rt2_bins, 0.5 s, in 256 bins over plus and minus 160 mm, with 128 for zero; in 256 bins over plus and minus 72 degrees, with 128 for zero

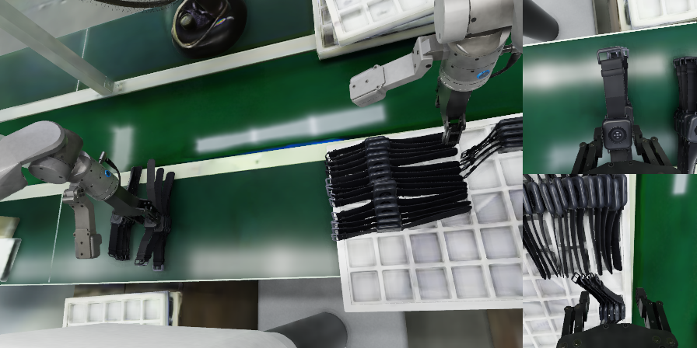R 393 -315 146, 0 0 -100, 100 1 0, 57. L 272 292 84, -25 0 -97, 2 100 -1, 37. Camera 131 -208 720, 31 32 -89, 1 -94 -34

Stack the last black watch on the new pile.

0 128 128 128 128 128 128 53 127 131 112 128 128 128 50
